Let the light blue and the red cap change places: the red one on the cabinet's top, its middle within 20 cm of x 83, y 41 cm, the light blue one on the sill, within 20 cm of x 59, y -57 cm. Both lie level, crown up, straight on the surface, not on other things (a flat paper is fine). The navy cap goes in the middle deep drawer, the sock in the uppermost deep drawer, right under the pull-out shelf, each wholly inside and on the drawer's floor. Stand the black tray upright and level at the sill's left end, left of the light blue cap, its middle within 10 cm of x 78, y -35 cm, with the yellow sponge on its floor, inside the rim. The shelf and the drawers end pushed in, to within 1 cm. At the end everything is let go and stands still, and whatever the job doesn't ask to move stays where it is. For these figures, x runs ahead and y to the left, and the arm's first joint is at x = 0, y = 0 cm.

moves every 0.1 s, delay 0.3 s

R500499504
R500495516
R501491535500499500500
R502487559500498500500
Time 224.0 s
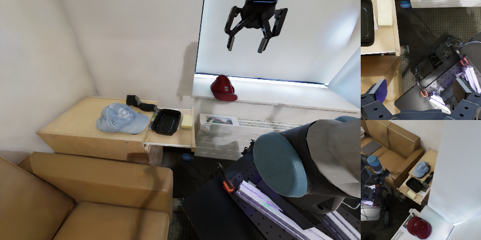C540 R552521359501600500599499488085

R504485584500497500500
R508486609499496500500
R513491631499496500500
R512496607499497500500
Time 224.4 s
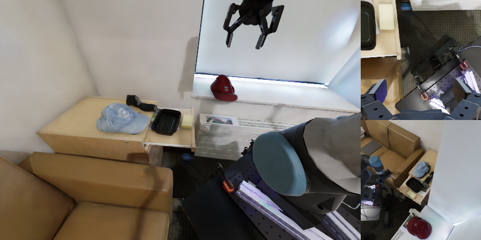C540 R552519366501600501599499489085

R518504620499496501500
R524515633500496501500
R521515607500497501500
R529527623500496500500
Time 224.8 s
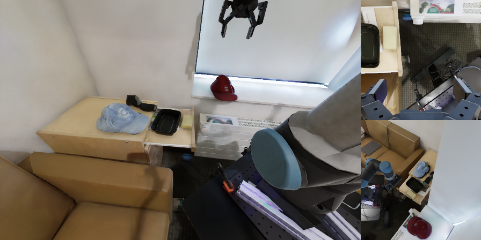C540 R554516393501600500600499492085

R537540632499496500500
R531536606499496500500
R539549616499496500500
R546561619499496501500
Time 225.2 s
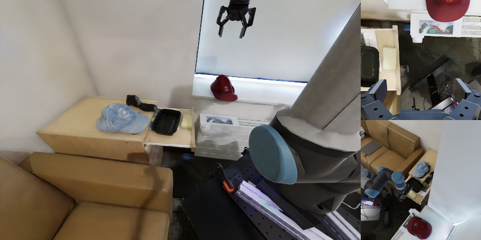C540 R559519422501600500600499495085

R538552594500497501500
R545562598500497501500
R548570594500497500500
R539557573
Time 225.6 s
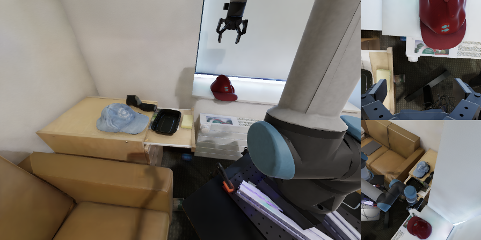C540 R567530451501600500600499498085

R541562570499497500500
R539562563
R537559555499497500500
R530549543
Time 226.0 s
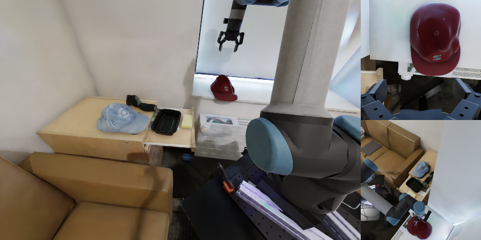C540 R577544473500600500600500501085

R521535528
R513522516
R508513508
R505508504
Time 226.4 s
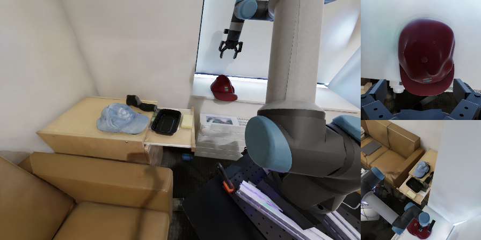C540 R584555485500600500600500503085

R503506502
R502504500
R501503500
hold
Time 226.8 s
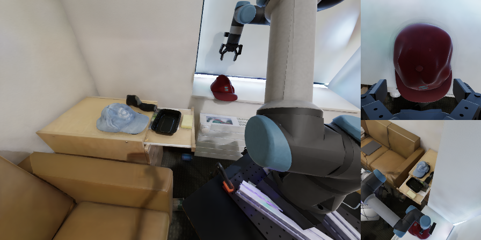C540 R587560489500600500600500503085

hold
hold
hold
hold
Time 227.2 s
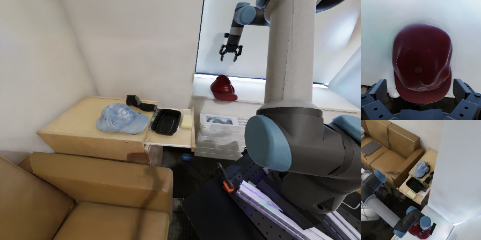C540 R588561490500600500600500503085

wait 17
R500506499500499500486
R500512498500499500486
R499517498500498500486
R499519498
R499521498500497500480
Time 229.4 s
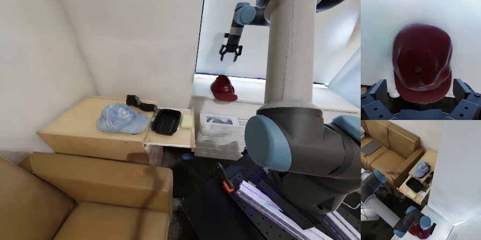C540 R588561489500600500600500503085

R499523498500497500486
R499526497500497500486
R500526497500497500486
R500527497499497501480
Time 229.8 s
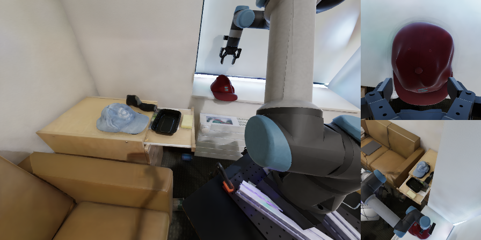C540 R587565489500600500600500505071

R500527497499497501486
R500527498499497501486
R500526498499498500486
R500524498499498500494
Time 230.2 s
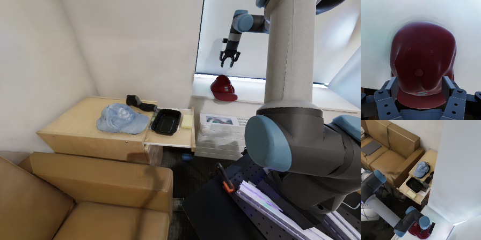C540 R587569488500600500600500507057

R500523498499499500493
R500522498499499500493
R500520499499499500493
R500519499
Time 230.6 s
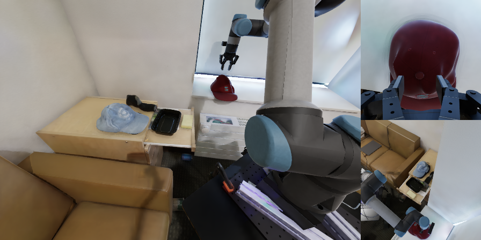C540 R587574488500600500600500509043

R500518499
R500517499
R500516499
R500516499
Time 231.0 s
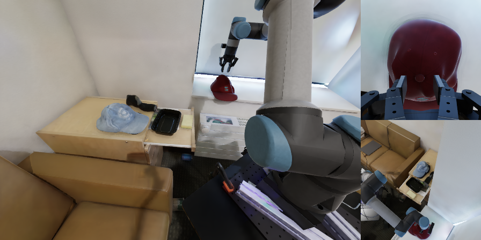C540 R587577488500600500600500510036

R500515499
R500514499
R500513499
R500513499
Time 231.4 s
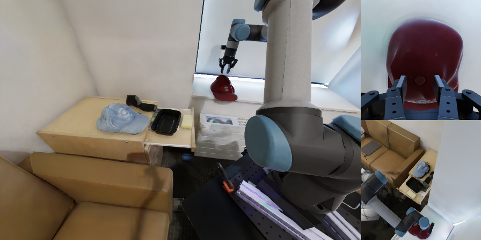C540 R587579488500600500599500510036

R500512499
R500512499
R500512499
R500512499
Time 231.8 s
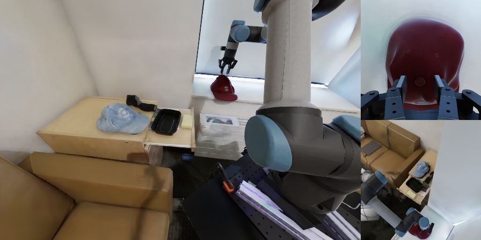C540 R587580488500600500599500510036

R500512499
R500512499
R500512499
R500512499
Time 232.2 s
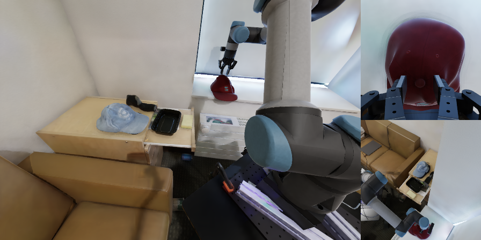C540 R587581488500600500599500510036

R500512499
R500511499
R500510499
R500509499
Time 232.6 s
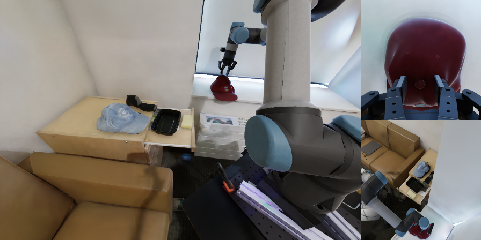C540 R587582488500600500599500510036

R500508499
R500507499
R500505499499499500464
R500503499500499500464
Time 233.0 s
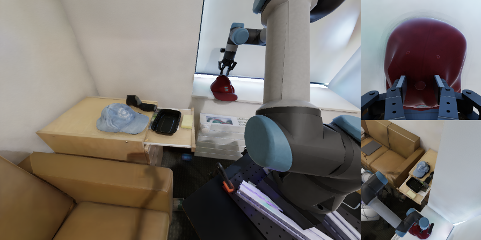C540 R587583488500600500599500510036

R500501499500499500464
hold
R500499500500500500474
R500498500500500500481
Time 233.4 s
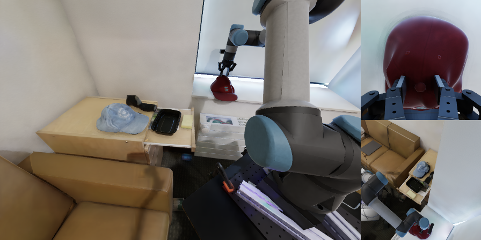C540 R587585487500600499599500511031

R501498500500500500483
R500498500500500500483
R500498500500501500483
hold
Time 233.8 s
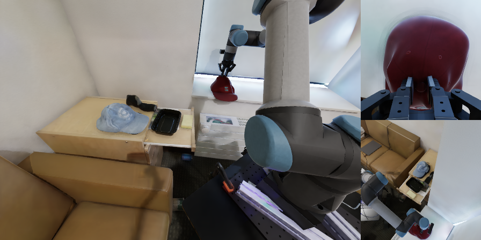C540 R587586487500600500599500511017

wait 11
R501492500
R502485501
R513478503500504500490
R523473505500509500490
R528472507501510500490
R529473507501511500490
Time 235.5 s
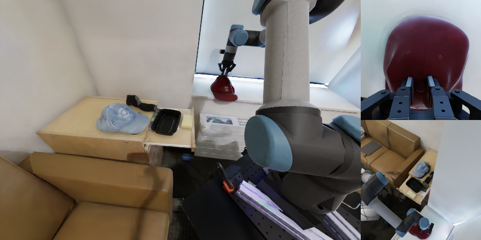C540 R587585487500600499599500511017

R527475507501510500490
R526476507501510500490
R521479506501508500490
R521482506501508500490
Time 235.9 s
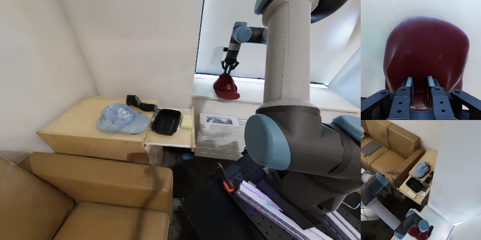C540 R592581488500600498600500504017

R521485506501507500490
R523487507501508500490
R524489507501508500490
R520492506501507500490
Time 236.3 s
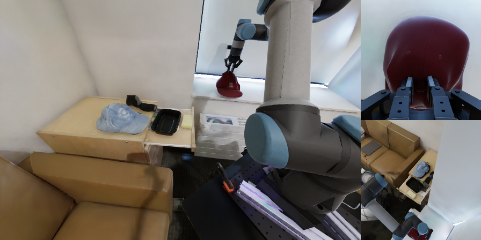C540 R597578489500600498600500497017

R519497505501505500490
R519502505501503500490
R520506505
R521508505
